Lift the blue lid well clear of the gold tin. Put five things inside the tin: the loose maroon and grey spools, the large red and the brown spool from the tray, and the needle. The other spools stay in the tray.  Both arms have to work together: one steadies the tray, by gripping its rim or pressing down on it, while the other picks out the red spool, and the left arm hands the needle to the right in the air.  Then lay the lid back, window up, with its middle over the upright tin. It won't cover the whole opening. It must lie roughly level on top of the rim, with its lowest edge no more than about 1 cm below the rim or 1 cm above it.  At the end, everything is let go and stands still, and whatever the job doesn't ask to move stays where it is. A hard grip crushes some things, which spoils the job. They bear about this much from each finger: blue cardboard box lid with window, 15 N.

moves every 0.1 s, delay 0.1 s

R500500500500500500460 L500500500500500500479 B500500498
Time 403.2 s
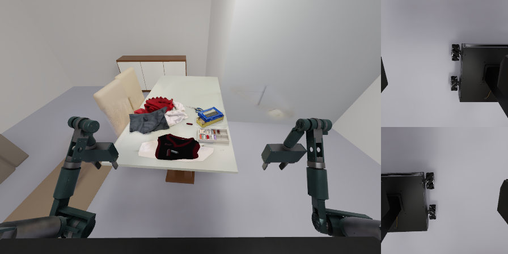C541 R610649340503600500600497499080e618633277 L398648341500600499600500500080e392632280 E500541

R497500498500499501460 L500498502501500500480
R497500498500499501460 L500498502501500500492
R498500499500500500460 L500498501
R498500499499500500471
R498500499499499500491
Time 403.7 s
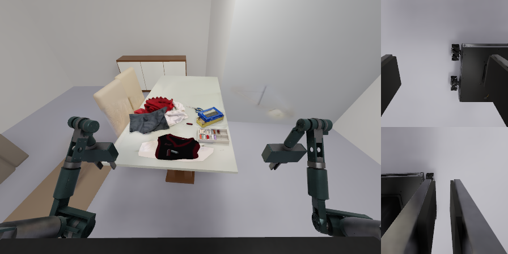C541 R611649340503600500600497498005e618633277 L398649341500600499600500500061e392632280 E500541

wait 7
B505500501
B510499501
B515498501
B518497501
B519497501
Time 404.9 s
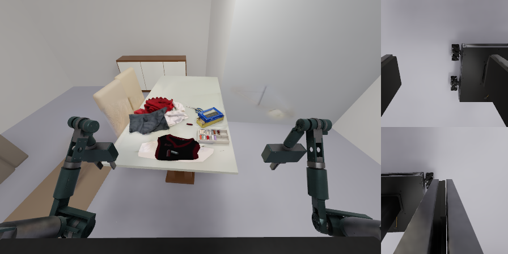C540 R608646346503600500600497500000e616630283 L395646343500600499600500501060e390630282 E500541

B519496501
B519496501
B519496501
B519496501
B519496501
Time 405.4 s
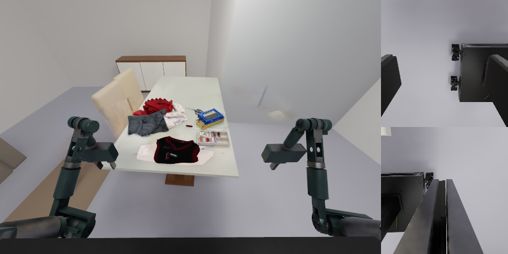C541 R610649344503600500600497500000e618633281 L397649343500600499600500501060e392633281 E500541

B519496501
B520496501
B520496501
B520496501
B519496501
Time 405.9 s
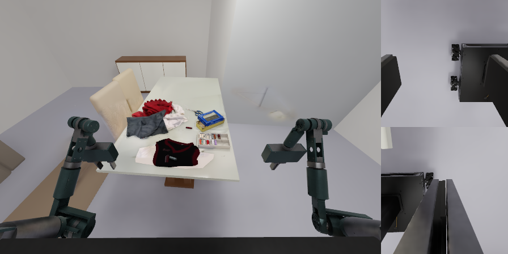C541 R607648344503600500600497500000e616632281 L395648341500600499600500501060e390632280 E500541

B519496501
B519496501
B519496501
B519497501
B519497501
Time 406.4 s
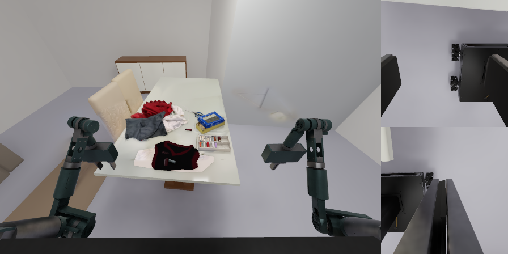C541 R609650344503600500600497499000e617634281 L396650345500600499600500500060e391634284 E500541

B519496501
B519496502
B519496502
B519496501
B519496501
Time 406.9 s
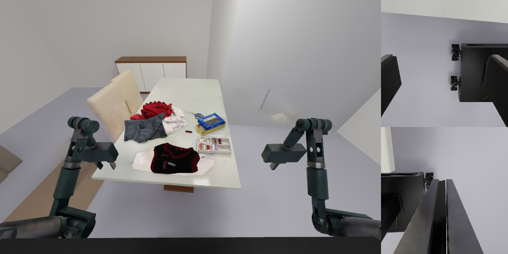C540 R609647344503600500600497499000e617631281 L396647344500600499600500500060e391631283 E500541

B519496501
B519496501
B519496501
B519496501
B519496501
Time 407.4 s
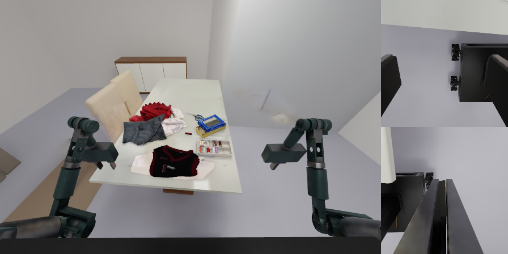C540 R609648348503600500600497501000e618631285 L396647343500600499600500502060e392631282 E500541

B519496502
B520496502
B520496501
B520496501
B519496501
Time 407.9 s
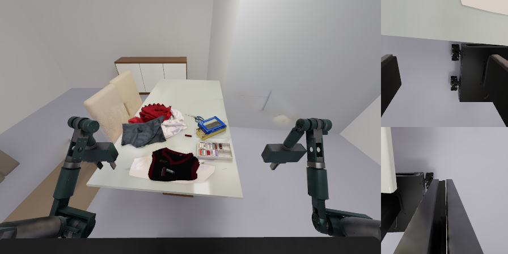C541 R610651344503600500600497500000e619635281 L397651342500600499600500501060e393635281 E500541

B519496501
B519496501
B519496501
B519496501
B519496502
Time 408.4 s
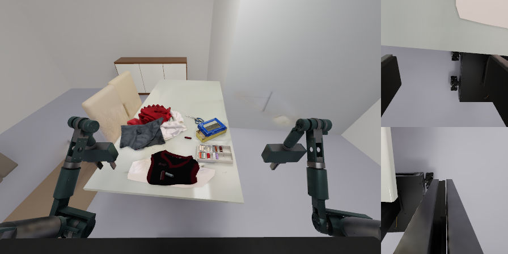C541 R606647343503600500600497500000e615631280 L394647342500600499600500500060e389631281 E500541

B519497502
B519497501
B519496501
B519496501
B519496501
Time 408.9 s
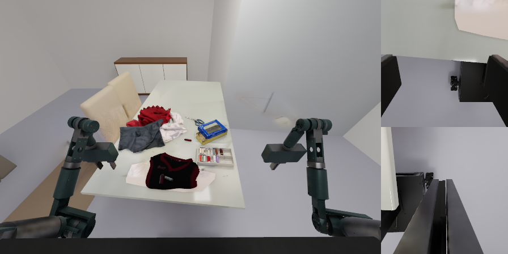C540 R604649346503600500600497499000e612633283 L392649346500600499600500500060e386633285 E500541

B519496501
B519496501
B519496501
B519496501
B519496501
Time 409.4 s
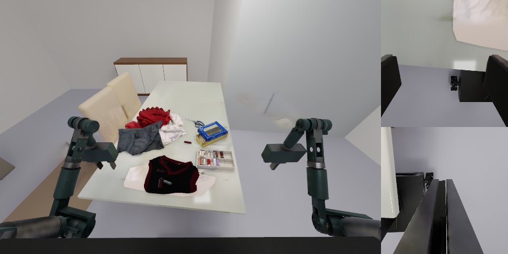C540 R606648343503600500600497499000e614632280 L393648343500600499600500500060e388632282 E500541

B520496501
B520496502
B520496502
B519496501
B519496501
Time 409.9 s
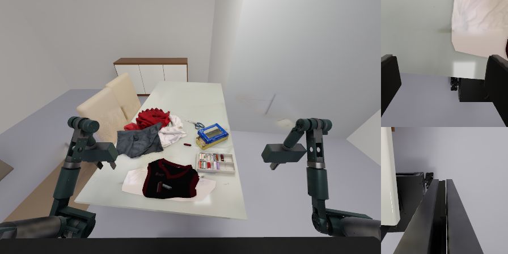C541 R602651345503600500600497500000e611635282 L390651343500600499600500501060e385635282 E500541

B519496501
B519496501
B519496501
B519496501
B519496501
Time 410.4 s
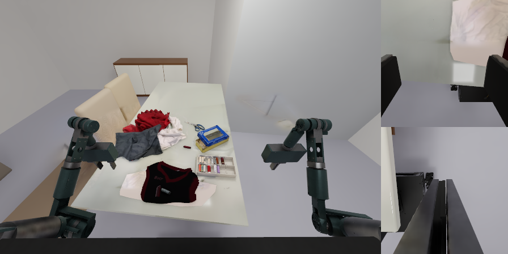C541 R610650340503600500600497499000e618634277 L397650339500600499600500500060e392634278 E500541

B519496501
B519496502
B519496502
B519496501
B519496501
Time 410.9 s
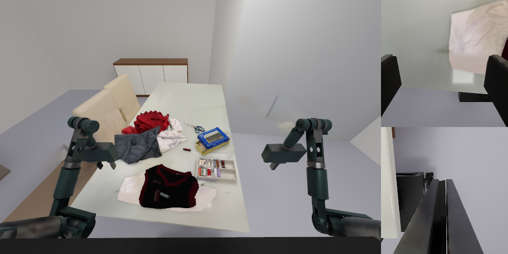C541 R608648341503600500600497499000e616632278 L395648341500600499600500500060e390632280 E500541

B519496501
B519497501
B519497501
B519496502
B519496502
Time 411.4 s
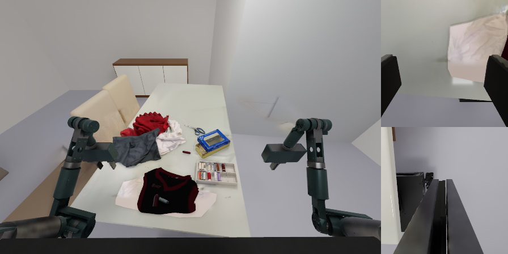C542 R606650342503600500600497499000e614634279 L393650342500600499600500500060e388634281 E500541

B519496501
B519496501
B520496501
B520496501
B520496501
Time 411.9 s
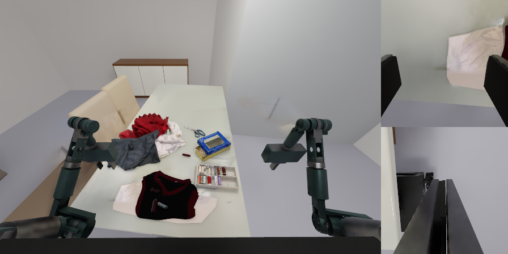C542 R609652345503600500600497501000e618636282 L396652341500600499600500502060e392635279 E500541

B519496501
B519496501
B519496501
B519496502
B519496501
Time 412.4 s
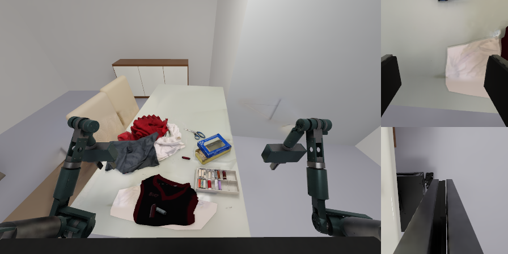C541 R604648337503600500600497498000e611632274 L391648340500600499600500499060e385632279 E500541

B519496501
B519496501
B519496501
B514497501
B509498501
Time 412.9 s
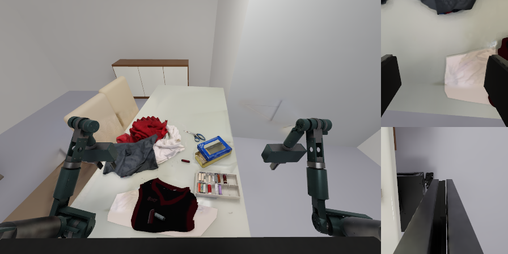C541 R608647341503600500600497499000e616631277 L395647342500600499600500500060e390631280 E500541

B505498501
hold
hold
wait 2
R499501504501499501500e499500501
R496504515502496504500e495500503
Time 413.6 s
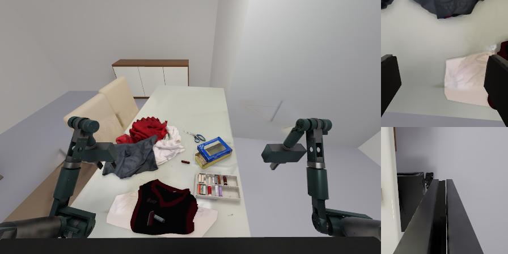C541 R608647340503600501600497499000e615631277 L395647341500600499600500500060e390631280 E500541

R491508529505492507500e490498507
R486511542507489510500e485498509
R481514551509487512500e481496512
R476516558512485514500e479495513
R472517561514485515500e476494514
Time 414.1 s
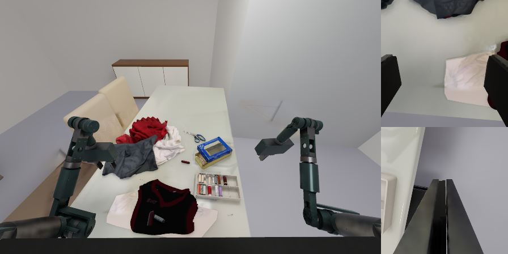C541 R600654364483597515596514523000e607629282 L395647341500600499600500500060e390631280 E500541

R469517562515486514500e474492515
R465516561517487513500e474491515
R463515558517489512500e475490514
R464514552516491510500e476489514
R464512545515493509500e477489512
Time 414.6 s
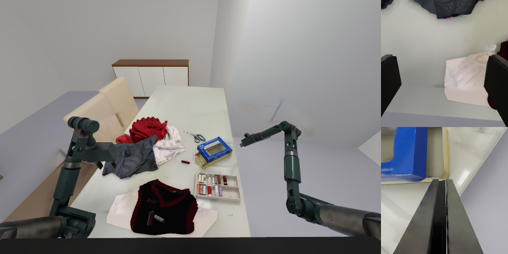C541 R585662394459584535585521548000e596625289 L395647341500600499600500500060e390631280 E500541

R466511537513495507500e480490510
R471509529511496505500e483491508
R478507520508498504500e488493506
R487504511504499502500e493496504
R495501504e498498502
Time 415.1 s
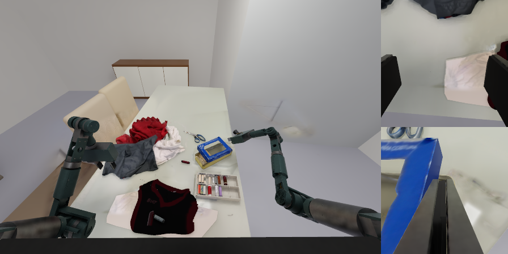C541 R568671413448572546578518560000e586625296 L393651342500600499600500501060e388635281 E500541

hold
hold
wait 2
L503501503500501500500e501500501
L511503510502504499500e502499503
L522506520504508498500e504498505
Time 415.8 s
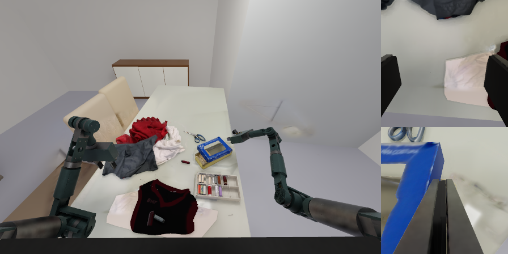C541 R567671414447571547578518560000e585625297 L394651344500600500600500499060e389634282 E500541

L534508528504511496500e506496508
L546510535505514495500e508494512
L557512538507517494500e510493513
L567513539508519494500e511492514
L574513537509520493500e513491516
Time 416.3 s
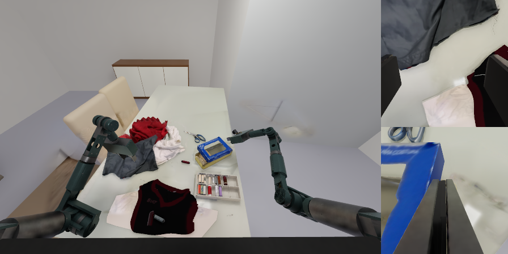C541 R567671414447571547578518560000e585625297 L421657363512599511595492471060e393631287 E500541

L581513534509521492500e514490516
L585513530509520492500e515488518
L586513525509519493500e515487518
L585513518509519493500e516486517
L582512514510518493500e516486516
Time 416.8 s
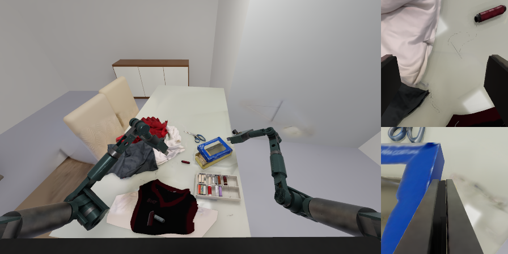C541 R567671414447571547578518560000e585625297 L466664379533592520576487436060e400625296 E500541

L576512510510516493500e516486515
L568512507509515494500e516486514
L559512505508513495500e515486513
L551510504508511496500e514486511
L542509503508509497500e512488509
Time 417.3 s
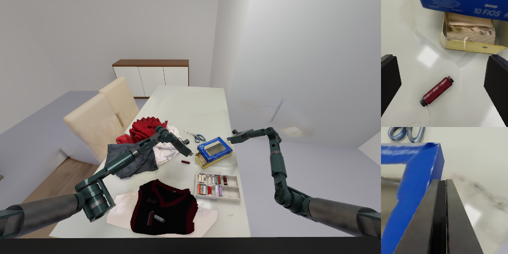C541 R567671414447571547578518560000e585625297 L501671384549584525556493417060e408619303 E500541

L534507503507507497500e510490508
L526506502506506498500e508491506
L518504502504504499500e507493504
L509503501502502500500e504496502
L503501501e501499501
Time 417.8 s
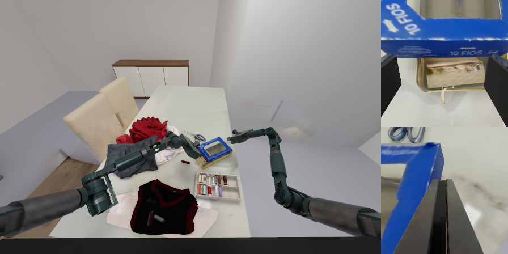C541 R567671414447571547578518560000e585625297 L513673386554579528548499412060e412614306 E500541

hold
hold
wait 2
R500506499 L502505500
R499512498 L503511500
R498513498 L504513500
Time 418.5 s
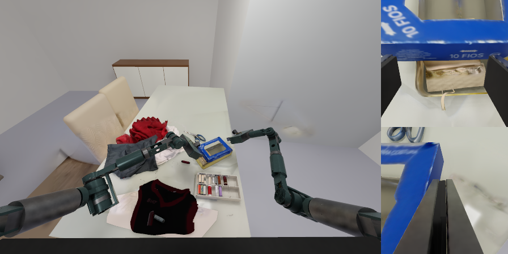C541 R567673414447571547578518561000e585625297 L514675386554579529548499412060e413614306 E500541

R498514497 L504513500
R499514497 L504513500
R499513497 L503512500
R499508498 L502507500
R497503498 L503503501
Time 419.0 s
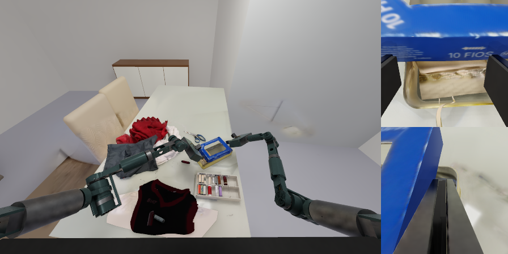C541 R566679412447571547578518561000e585626295 L516681386554579528547499412060e417614305 E500541

R495500498 L505501502
R494500497 L505499503
R495500497 L504499503
R496500498 L503499502
R496499498 L503499501
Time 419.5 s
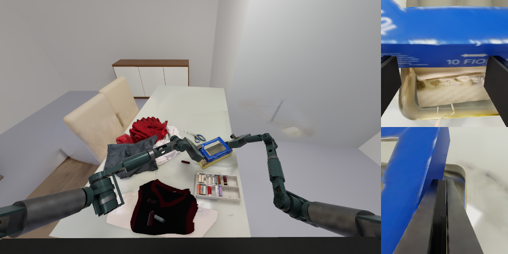C541 R565679412448571547578517560000e584627294 L517682387554580528548499412060e419613306 E500541

R497499499 L502499500
Re504502498
R499494499e504502498 L500494500
R500489499 L500488500
R500491500 L501489501
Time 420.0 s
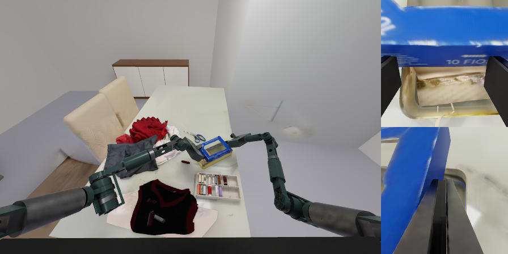C541 R565677412448571548578517560000e584628293 L517681387553580528548499412060e419612306 E500541

R499490500 L501489501
R499487499 L500487500
R499486500 L501485500
R499492500 L501491501
R499497500 L501496501
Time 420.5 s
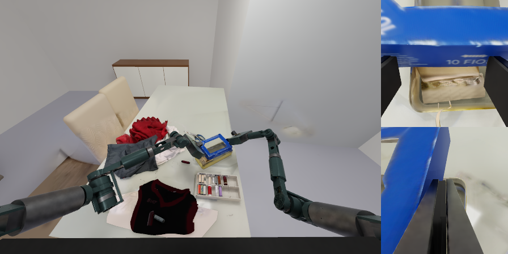C541 R565671412448571548578517560000e584628293 L517674387553580528548499412060e417612307 E500541

hold
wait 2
R495499495500501500500 L496498497500501499500
R491497491 L491496494
R490496490500501500500 L488496493501502500500
R492497492 L491497494
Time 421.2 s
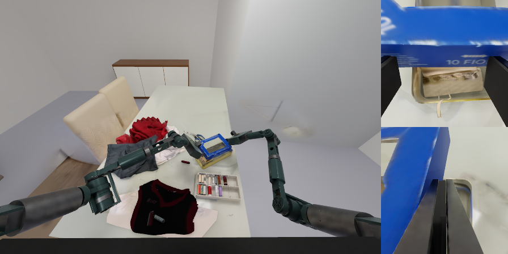C541 R563670410449571549579517558000e582629291 L515673386554579527547499412060e414613306 E500541

R491498491500501501500 L491497494500502500500
R490497490500502501500e500508488 L490496493
R490497490e502509487 L489496494e491509494
R491497491500501499500 L490497494500502500500e493509493
R491497491 L491496493
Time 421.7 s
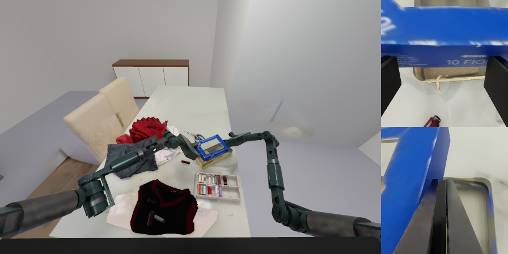C541 R558668405450571550581517557000e580632286 L510671382555580526544499410060e408616305 E500541

R490497490500501500500 L490496493
R490496490500502500500 L490496493500502500500
R490497491e505507489 L490497494
R490498491e509507490 L490497494501502500500
R491499490500501500500 L490497493
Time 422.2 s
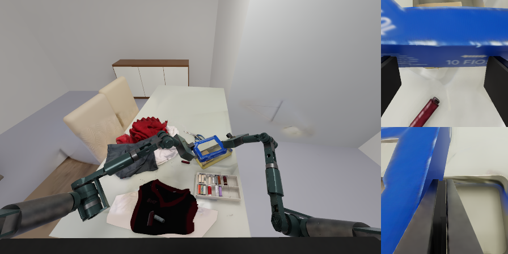C541 R553666400451570551582517554000e579635280 L504669379555580524542499409060e402619303 E500541

R490497490 L489498493500502500500e493509492
R490498490500501500500 L490498493e496509492
R490498491e506506490 L492498493
R489499490500501500500e509506490 L490499493500501500500
R490499490500502499500 L489498492500502500500
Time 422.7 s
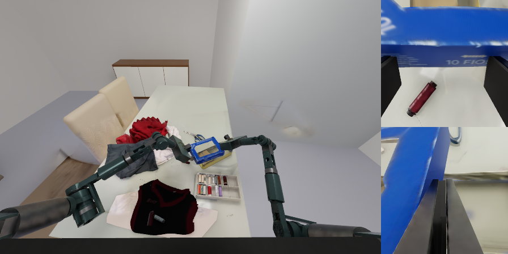C541 R548665395452570553583517553000e579638275 L498668375556580523540499408060e397623299 E500541

R490499490 L490498493
R490500490 L490499494501502500500
R490500490500501501500e506505491 L490500493e494507492
R489500490e508505491 L489500493500502500500e494507491
R491501490500501499500 L491500493
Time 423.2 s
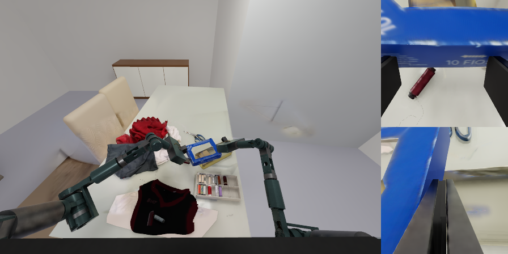C541 R543665390453570554585517550000e579640270 L493668371557580521537499407060e392625296 E500541

R490500490500502499500 L490501494500502500500
R489500490500502500500 L490501493500503500500
R489501489e506504490 L489501493
R490501489500502500500e509505491 L490500494501502500500
R491503490 L490501494501503500500
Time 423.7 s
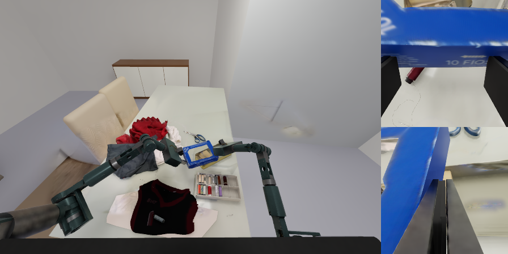C541 R538665385456570556586517547000e579642265 L488668368557580520535499406060e388626294 E500541

R489503490500501500500 L490502494
R489502489500502501500 L490502493500502500500
R490501490e505503492 L490502493
R490502490499501500500e509503494 L490502493500502500500
R490503490 L490502493500502500500
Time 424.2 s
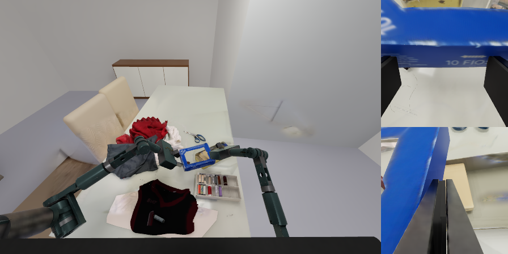C541 R533666380458571557588517544000e580643259 L482669364558580518531498405060e382627291 E500541

R489502489500501500500 L489502493501503500500
R490502490 L490502493
R489503490500502500500e505502492 L491502494
R489502490e507502493 L490503493500502500500
R490503489 L489503493
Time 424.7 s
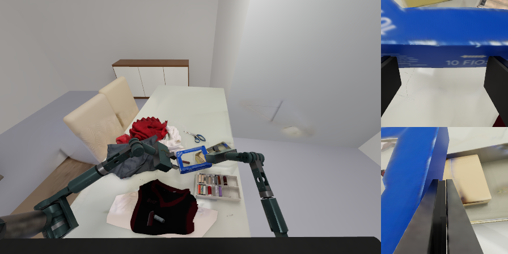C541 R528668375459571558589518541000e580644255 L477670361558579516528499404060e376628288 E500541

R490502490500501500500 L491502493500502500500
R490502491 L491502493500502500500
R489502490500501500500e505502494 L490502493501502500500
R489502489500502500500e507502494 L489502493501502500500
R490502490 L490502493500502500500
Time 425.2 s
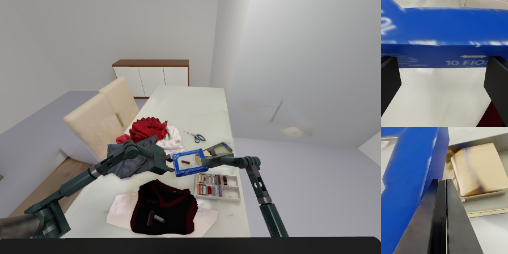C541 R523669370461571559591518538000e580645252 L471671357559579515526499403060e371628285 E500541

R489502490500501500500 L491502493
R489502490 L490502493500502500500
R488502490500501501500e505501495 L490503493500503500500
R489502490e508501497 L491502494
R490502490501501499500 L490502493
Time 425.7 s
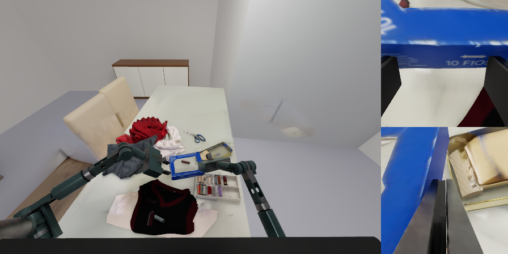C541 R519671365462571559591518536000e580645248 L466672354559580513523499403060e367627282 E500541

R489502490 L490502493500502500500
R488502489500501500500e501500495 L490503493
R490501490e505501498 L491502493501502500500
R490501491500501500500 L491502493
R489502490 L490502493500502500500
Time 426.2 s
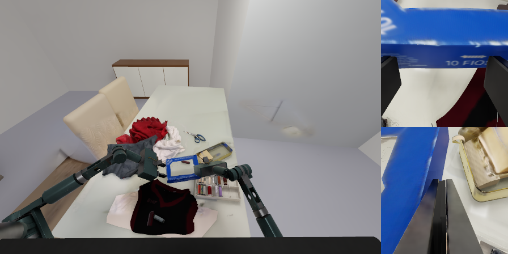C541 R513672360465571561593517534000e581645245 L461674350559580512520499402060e361627279 E500541

R488502489500501501500 L490502493500503500500
R489502490e505501498 L490502493
R489502490500501500500e507501501 L490502493500502500500
R489501490501501499500 L490502493
R489501490500502500500 L490502493501502500500
